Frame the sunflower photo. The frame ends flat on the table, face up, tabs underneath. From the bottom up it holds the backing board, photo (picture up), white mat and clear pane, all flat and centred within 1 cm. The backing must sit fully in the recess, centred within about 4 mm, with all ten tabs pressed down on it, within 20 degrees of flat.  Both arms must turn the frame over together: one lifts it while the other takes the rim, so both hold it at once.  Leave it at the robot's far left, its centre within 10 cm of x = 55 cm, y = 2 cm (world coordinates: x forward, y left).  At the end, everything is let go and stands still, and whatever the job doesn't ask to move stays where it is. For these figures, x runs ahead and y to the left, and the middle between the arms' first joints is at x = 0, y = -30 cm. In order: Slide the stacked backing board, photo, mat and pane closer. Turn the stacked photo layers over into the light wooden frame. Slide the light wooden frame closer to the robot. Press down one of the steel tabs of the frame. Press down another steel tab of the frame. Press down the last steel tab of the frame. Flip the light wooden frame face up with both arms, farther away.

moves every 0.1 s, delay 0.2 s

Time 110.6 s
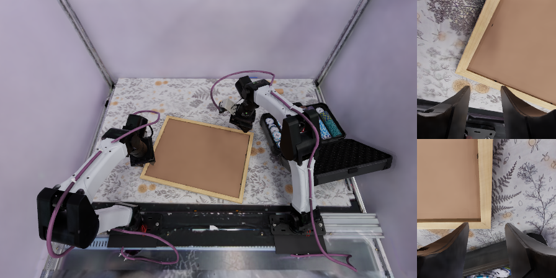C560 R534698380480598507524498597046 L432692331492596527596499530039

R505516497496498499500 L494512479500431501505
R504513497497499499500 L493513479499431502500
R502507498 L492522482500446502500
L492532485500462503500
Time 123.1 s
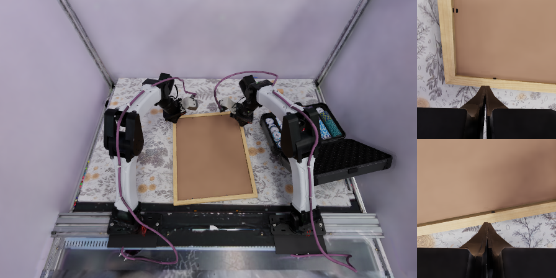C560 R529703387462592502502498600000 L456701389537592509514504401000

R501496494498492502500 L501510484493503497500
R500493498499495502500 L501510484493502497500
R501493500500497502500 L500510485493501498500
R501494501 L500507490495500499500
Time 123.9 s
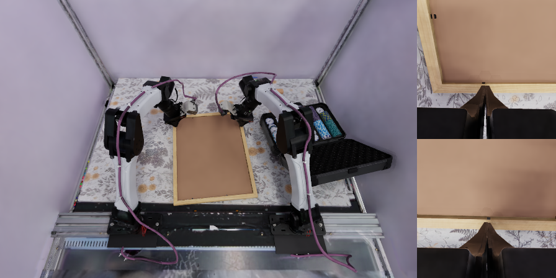C560 R530704385461592494488501599000 L457703385540592503509499400000

hold
hold
hold
hold
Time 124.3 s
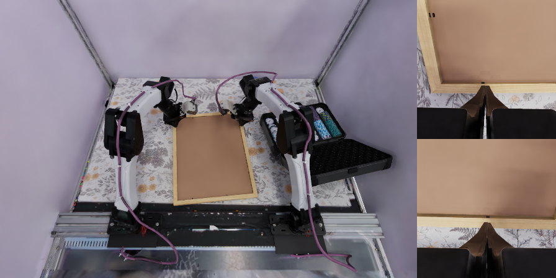C560 R529703386460592494488501599000 L456703385540592502510499400000

R500503500500502499514 L499502502500500500514
R501506501500504499505 L498504503500501500505
R501508501500504499500 L498506503500501500505
R501511501500503499500 L498506504
R501512500499503499505 L499504504
R502513498499502499505 L501503504
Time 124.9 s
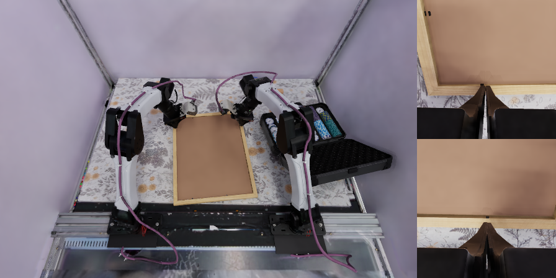C560 R529704386460591495489500599000 L456706385539592501510497401002

R503520494496502498505 L500508500500501500500
R504525490494502496500 L499513497498501501500
R505527489493502496505 L499517494497501502500
R504527488493502496500 L500520492496501502500
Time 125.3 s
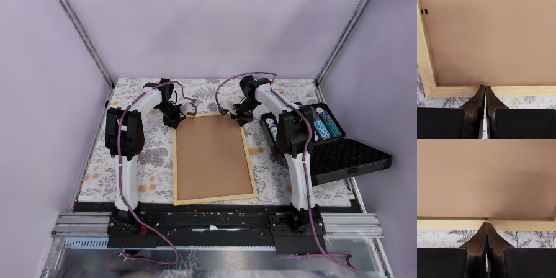C560 R529705386460591495489500599001 L456706384539592500510496401002

R503527487493501496500 L500522491495501502500
R503529485492501496500 L500525489494502502500
R502532484492501496500 L501527488493502502500
R502534482491501496500 L501529486493502502500
R502537481490501495500 L501531485492502502500
R503538480490501495500 L500532485491502502500
R503538480490501495500 L500532485491502502500
R504538481490501495500 L500532485491502502500
R505537481490501495500 L500532485492502502500
R505538480489501495500 L500532485492502502500
R505538481490501495500 L500532485492502502500
R504537481490501495500 L500532485491502502500
R504537481490501495500 L500532485491502502500
R504537481490501495500 L500532485492502502500
R498537481490501497500 L506531485492502501500
R492537480490500499500 L512531486492503499500
R489537480490500500500 L515531486492503498500
R487538479489499500500 L518531486492503497500
R484538478489499501500 L521530487493503497500
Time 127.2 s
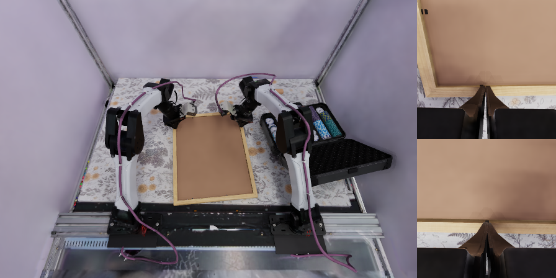C560 R529706386460592494489501599001 L456706384539592501510496401002

R481539477489499501500 L523530487493504496500
R478539477489498502500 L527530487493504495500
R475540477489498503500 L529530487493504495500
R472541476489497504500 L532530487493505494500
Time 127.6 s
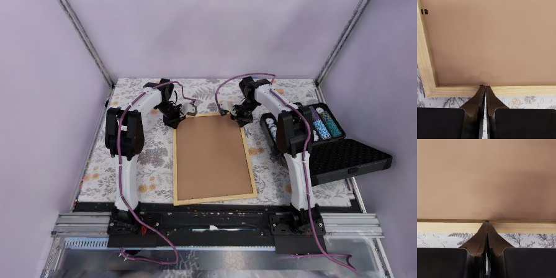C560 R529706386460591495490502600001 L456706384539592501510496401002

R470541476490497504500 L535530488493505493500
R471542476490496504500 L535530488493505493500
R468542476490496505500 L538530488494505493500
R465542475490495505500 L541530488494506492500
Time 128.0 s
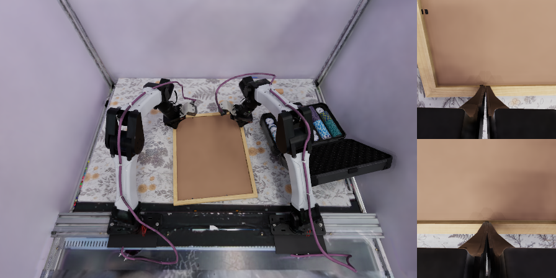C560 R529706386460591495492502600001 L456706385539592501510496401002

R465542475490495505500 L541529488494506492500
R462542475490494506500 L543529488494507491500
R459542475490494507500 L546528488494507490500
R459542475490494507500 L546529488494507490500
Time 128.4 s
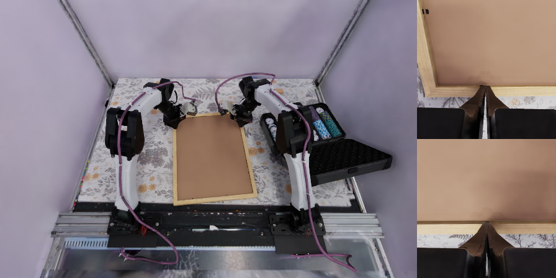C560 R529706386459591495492502600001 L456706385539592501511496401002

R460542475490494507500 L544529488494507490500
R460542475490494507500 L542529488494506491500
R462542475490494507500 L540528488494506491500
R464542475490494506500 L531527488494505494500
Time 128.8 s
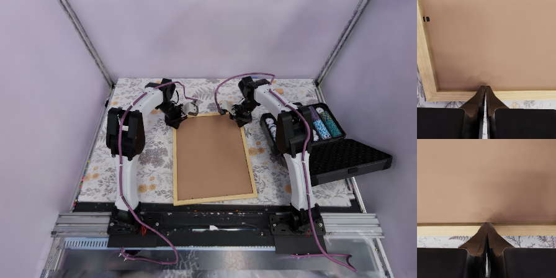C560 R528706386459591495492502600001 L459707385541591500509496401002

R500500500500500500500 L500500500500500500500
R500500500500500500500
R507498501 L500500499
R503499499 L500499499
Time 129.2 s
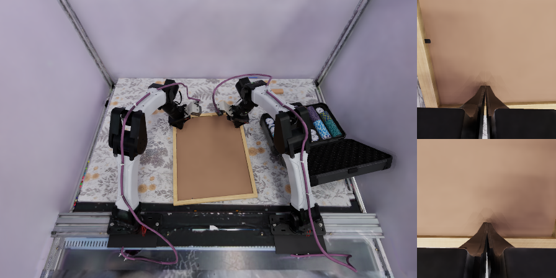C560 R525707386457590494490501599001 L462707385544590500507496400002

R503499499 L500499499
R503499499 L502499499
R503499499 L502499498
R503499499 L502499498
R503499499 L502499498
R503499499 L502499498
R503499500 L502499498
R503500499 L502499499
R503499500 L502499498
R503500500 L502499498
R503500500 L502499498
R503500499 L502499499
R502500499 L502499498
L502499498
L502499498
R502507495498500497500 L501506496498500504500
R502512492496500495500 L500512494497499507500
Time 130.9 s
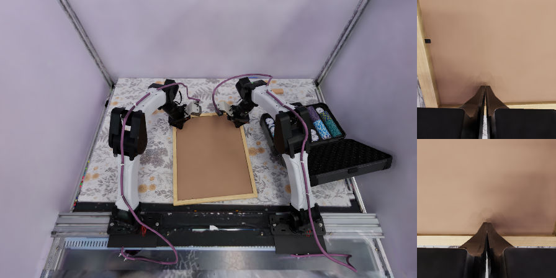C560 R525707386458591495490501600001 L462707385544590500507496400002

R503517489495500494500 L498517493496499509500
R501520487494500494500 L497520492495499509500
R502522485493500494500 L498522490494499509500
R503525484492501495500 L498524489493500508500
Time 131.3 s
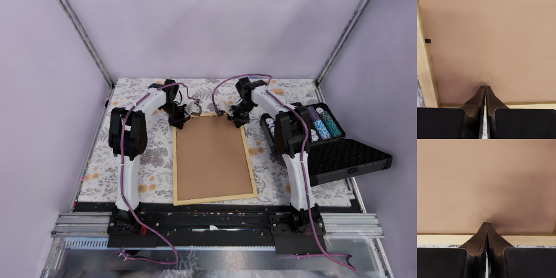C560 R525707386459591495490501600001 L462707385543590500508496400002

R503527483491501495500 L498527487493500507500
R502530482490501495500 L499529486492501507500
R502532480489500495500 L499531484491501507500
R502534479489500495500 L499533483491501507500
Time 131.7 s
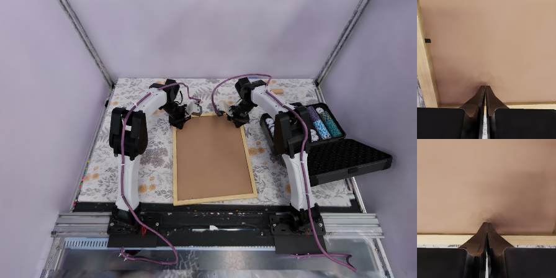C560 R525707386460591495490501599001 L462707385542591500509496400002

R502533479489500495500 L499532483491501507500
R502533479489500495500 L499532483491501507500
R502533479489500495500 L499532483491501507500
R502533480489501495500 L499532483491501507500
R502533480489501495500 L499532483491501507500
R502533480489501495500 L499532483491501507500
R502533480489501495500 L499532483491501507500
R502533480489501495500 L499532483491501507500
R498531479489499500500 L500532483491501507500
R493529478489498505500 L499533483491501507500
R490530478489497505500 L499534483491501507500
R486531478489497505500 L499534483491501507500
R481532477488497506500 L499535483491501507500
R480533477488497506500 L499535483491501507500
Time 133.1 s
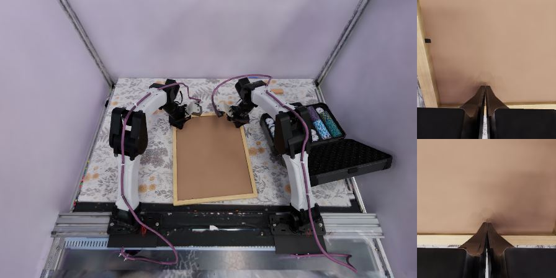C560 R525707386459591496489500599002 L462707385542591500509496400002

R476534477488497507500 L499536483491501507500
R473535476488497508500 L499536483491501507500
R469536476488496508500 L499537483491501507500
R466536476488496509500 L499537483491501507500
R463537475488496510500 L499538483491501507500
R460538475488496510500 L499538483491501507500
R459538473487496510500 L499538483491501507500
R457539473487495511500 L499539483491501507500
R455539473487494511500 L500539483491501507500
R457540473487494511500 L499539483491501507500
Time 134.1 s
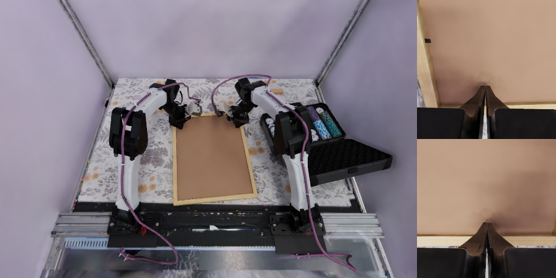C560 R524707386459591496490500599002 L462707385542591500509496400002

R460540474487495510500 L499539483491501507500
R456544474487495511500 L499539483491501507500
R460545475488495510500 L499539483491501507500
R464546475487495509500 L499539483491501507500
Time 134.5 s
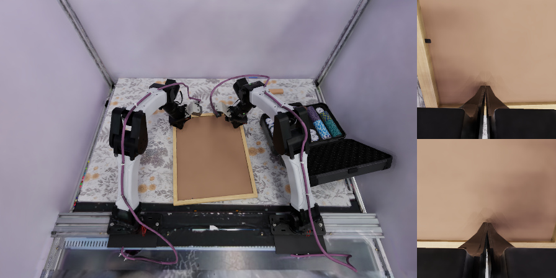C560 R523707385458591496489500599002 L462707385542591500509496400002

R500500500500500500500 L500500500500500500500
R500500500
L500500500
R496502499 L501500499
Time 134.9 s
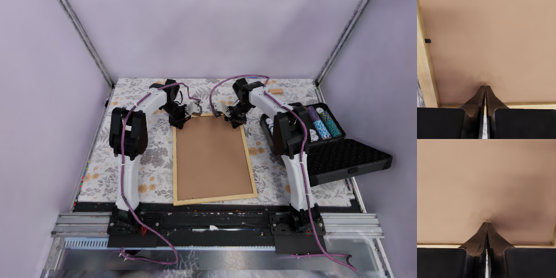C560 R522707385457590496489500599002 L462707385542591500509496400002

R496502499 L502499499
R496502499 L502498498
R497502500 L502498499
R498502500 L502498499
R498502500 L502498498
R498502500 L502498498
R498502500 L502498499
R498502500 L502498499
R498502500 L502498498
R498502500 L502498499
R498502500 L502498499
R498495500 L502491498
R498488500 L502485498
R502483491 L502480491
R505480481 L502476486
R508480469 L503477476503500500500
R510480462502500502500 L502477465504500500500
R509480464504500503500 L504477460506500500500
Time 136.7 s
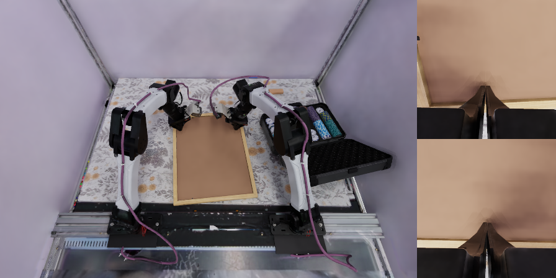C560 R525706379460591492489504599002 L461707380541591496509491401002

R502483481506500504500 L508477478508500499500
R501487481505500504496 L509480482509500499500
R502491478505500504500 L508484481509499499500
R506493466503500503500 L505488468507499500500
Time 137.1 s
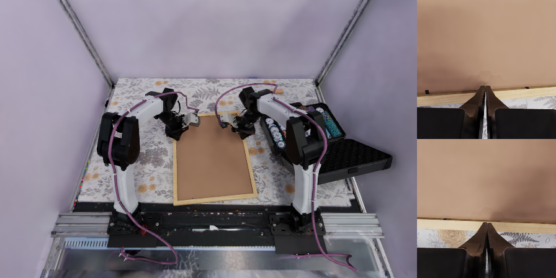C560 R530703368462592492489505599001 L460705367541591494509490401002

R502490475504500503500 L506485478508499500500
R497492487505500504500 L507482481510499500496
R495499493505500504500 L506485479510499500500
R497508489503500504500 L504489468508499501500
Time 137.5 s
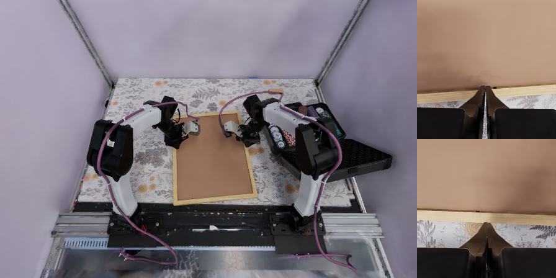C560 R534703357463593491489505599000 L461704356541591494509490401001

R497505492502500504500 L504488465507499502500
R493498500503500504500 L504487467508499501500
R491492507504500505500 L503489468508498501500
R491493505503500505500 L502491468508498501500
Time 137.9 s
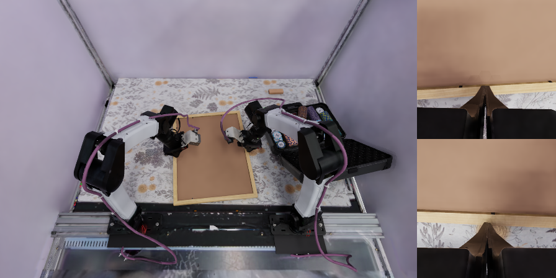C560 R536706353464593491488505599000 L461703344541591495508491401000

R491493504503500504500 L502492472507498502500
R492493504503500504500 L503492478507498501500
R492493503502500504500 L503493484507497501500
R493495501501500504500 L502494488506497501500
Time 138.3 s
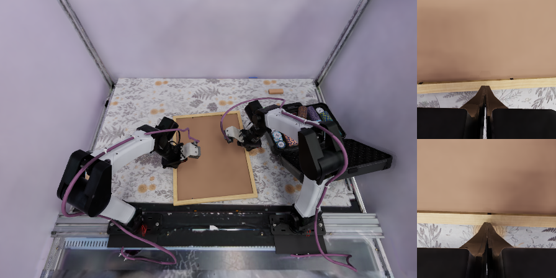C560 R535706354463593493488503599000 L462702331540591497508493401000

R495497500500501503500 L502494495506497501500
R496499499 L502497499506498501500
R497499499 L501500500506498501500
R499500499 L501502499506499501500
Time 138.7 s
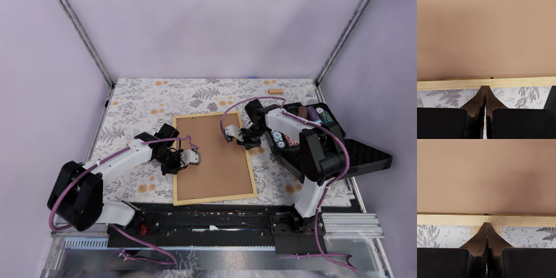C560 R534704354461592495489500599000 L462701325540592498510494401000

L502501500506499500500
L503500502507499500500
L504501502507499500500
L504500503507499500500
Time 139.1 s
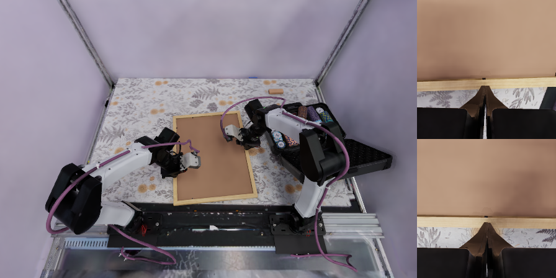C560 R533704354460591495489501599000 L461703322539592498510493401000

L504498505506499500500
L503495508506499500500
L503495509506499500500
L503495509506499500500
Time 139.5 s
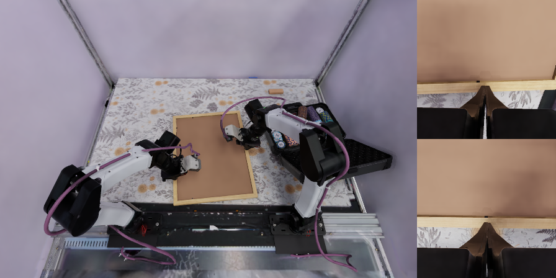C560 R533704354460591495489501599000 L461705320539592498510493401000

L503495509506499500500
L503495508506500499500
L502495506505500499500
L501497504
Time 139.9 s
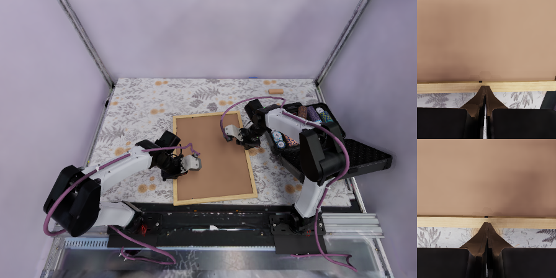C560 R533704354460591495489501599000 L462704321539592500511496401000

hold
hold
L500502498
L500502498
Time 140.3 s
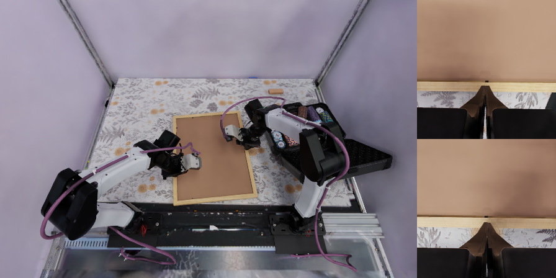C560 R533704354460591495489501599000 L462703323539592504511500401000

L500502498
L499502498
L499502498
hold
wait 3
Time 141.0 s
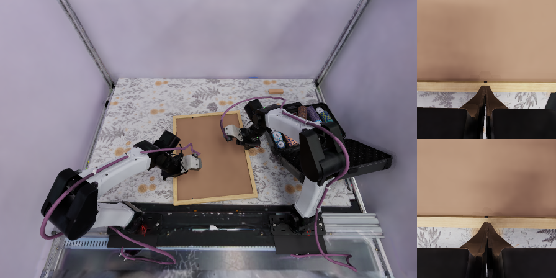C560 R533704354460591495489501599000 L462704322539592504511500401000

R499503500500501500514 L499502499499501500514
R498505500500503500505 L498505498499502500505
R498508500500503500505 L498507498499502500505
R498508501 L499509498
R498507502 L500508500
R498507502 L501507502
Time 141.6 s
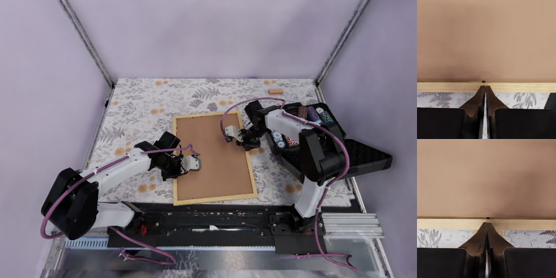C560 R534706354460591495490501600001 L462705322539592503511499401001

R500510498498501498500 L498507499499502501500
R502514495497500497500 L496507496498502502500
R503516493496500496500 L494509493497501503500
R503517492496500496500 L494509493497501503500
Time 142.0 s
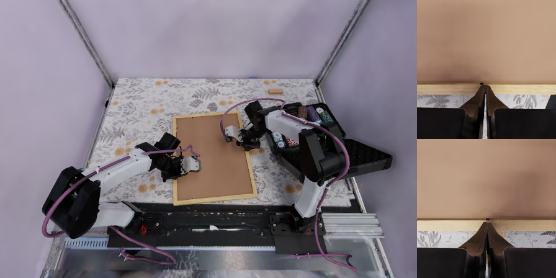C560 R534706354459591496491501600001 L461706321538592503511498401001

R503519490495500496500 L494510492496502503500
R503521488494500496500 L493511490496502503500
R503523486493500496500 L493513489495502503500
R503525484492499495500 L492514487494502504500
R503527483491499495500 L492515486494502504500
R503527483491499495500 L492515486494502504500
R503527483491499495500 L492515486494502504500
R503527483491499495500 L492515486494502504500
R503527483491499495500 L492515486494502504500
R503527483491499495500 L492515486494502504500
R503527483491499495500 L492515486494502504500
R503527483491499495500 L492515486494502504500
R503527483491499495500 L492515486494502504500
R496526483491499498500 L501512489495503500500
R490525483491498500500 L510510492496504496500
R490526483491498500500 L510510492496504496500
R487527483491498501500 L513510493496504496500
R485527483491497501500 L515509493496504495500
R482527483491497502500 L518508494497505494500
R480527483491497503500 L519508495497504493500
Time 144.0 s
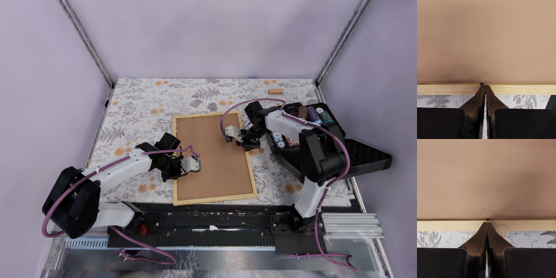C560 R533706354459591496491501600001 L462706321538592503510498401001

R479526483491497503500 L521509495497504493500
R478526483491497504500 L523508496497505492500
R476527483491496505500 L526506497498505491500
R474527483491496505500 L528503498498505490500
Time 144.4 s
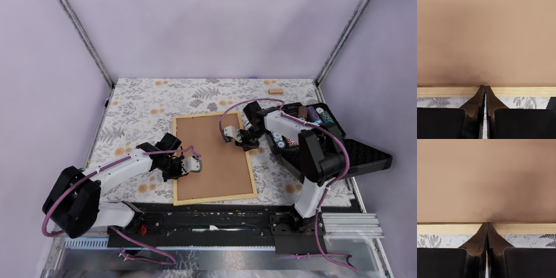C560 R532706354459591496491500600001 L462706321539592503510499400001

R474525483491496506500 L529501498498505489500
R472525483491496506500 L531503498497505489500
R471525483491495507500 L532501499498506488500
R477521485492497505500 L529502500498505490500
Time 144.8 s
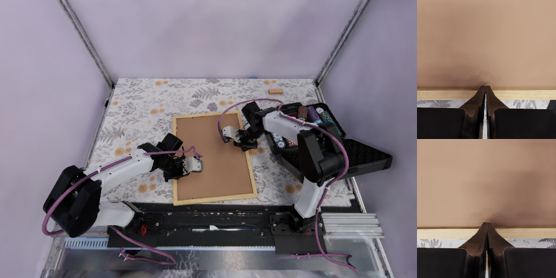C560 R528707353457590495489500599001 L465706321541591503508499400001

R484521485491498504500 L520500499499503492500
R488523486491498502500 L514502499498502494500
R488526486491498502500 L511504498498502495500
R489528486491498501500 L508506498498502496500
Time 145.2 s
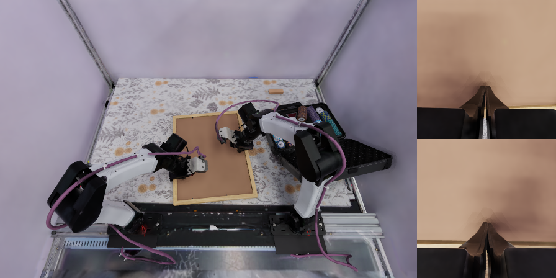C560 R525707353454588495488500599001 L470707322546589501505499400001

R500500500500500500500 L500500500500500500500
L500500500
R500500499
hold
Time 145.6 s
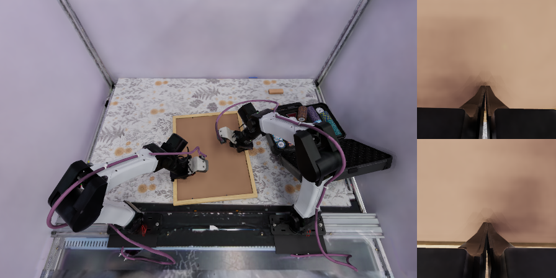C560 R525707353454588495488500599001 L471707322547588501505499400001

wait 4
R500494499 L500493500
R500488499 L500486500
R501483496 L496482510
R502479494 L492478521501499501500
R506480485501500499500 L488479537502498501500
R511485475501500498500 L483486544
R516493465500500496500 L480492545500499503500
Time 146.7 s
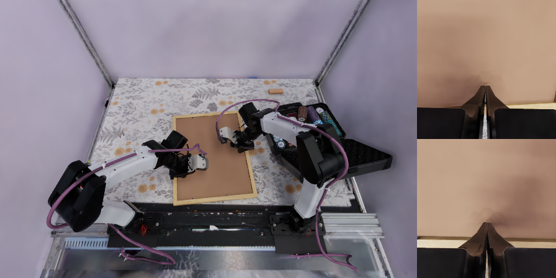C560 R526703351453588495488500599001 L470703326545589502507498400001

R513499470499500496500 L485495531
R513500473499501495496 L487493531501502501496
R512501477499502495500 L488492530501502501500
R513501476499502495500 L486491534
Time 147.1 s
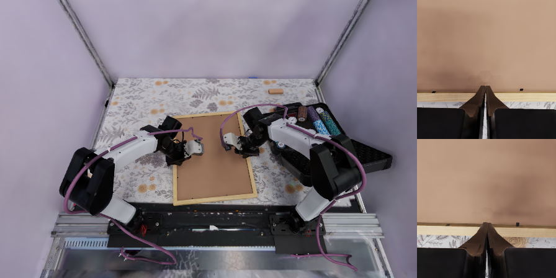C560 R530701342455589494487500599001 L465703336542591502511497401001

R511499479500502496500 L487492532502501501500
R509499484501502496500 L489493525
R508503487500502496500 L491496519
R506506491500501496500 L492499516
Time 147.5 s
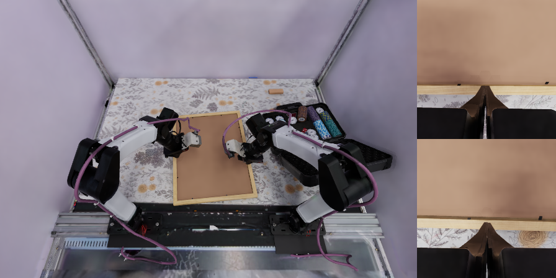C560 R533701335457590494487500599000 L462702345541591503511498401000

R505508494499501497500 L492500514501501500500
R504508496500501497500 L493500514
R504507497 L494498515
R503506498 L494498516502500500500
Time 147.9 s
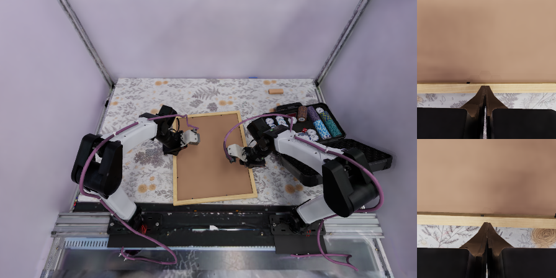C560 R535702331459591493487502599000 L460703348540592502511497401000

R502505499 L495499515
R500503502 L496497514
R499502503 L496496512
R499501504 L496494511503500499500
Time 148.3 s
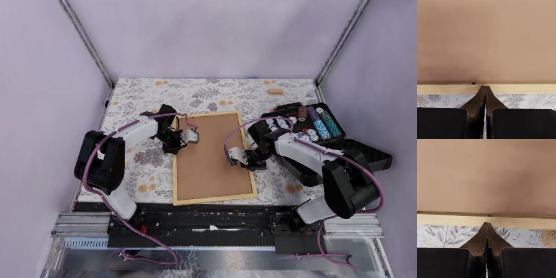C560 R536704329460591492487503599000 L459705349539592501511496401000

R500501503 L497493511503500499500
R500501503 L497494511503500499500
R500501503 L497494511503500499500
R500501503 L497495509
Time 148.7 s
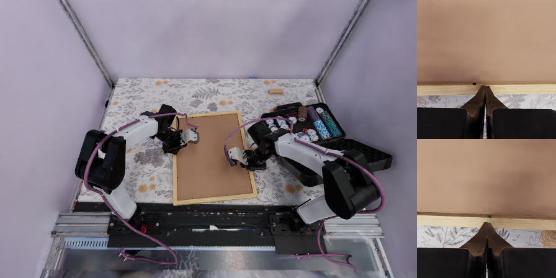C560 R536704329460591493487502599000 L459705350539592501511496401000

R500500502 L498497504
hold
hold
hold
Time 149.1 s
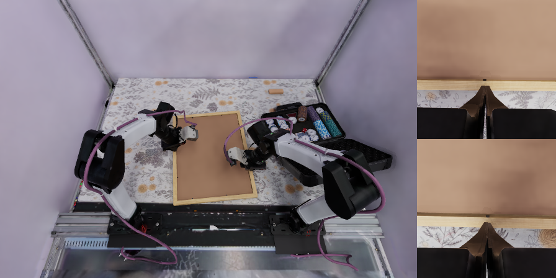C560 R536704329460592494488501599000 L458704353540592504511499401000

hold
R499503500500502500514 L500503499500501500514
R499505500500503500505 L500505501500502500505
R500508500500503500500 L500508501500502500505
R501510499 L500509501
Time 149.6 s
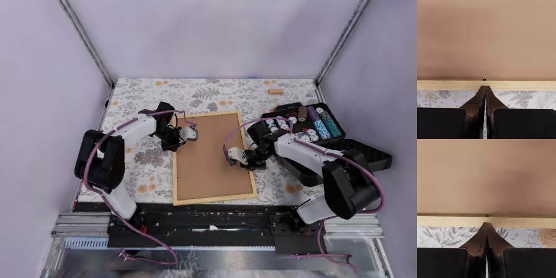C560 R536704330460592495489501599005 L458704353540592503510499401005

R501509499 L500508501
R501508500499501500505 L500507502
R503510496497500498505 L499510497499500501500
R505512493496500497505 L497513492497499502500
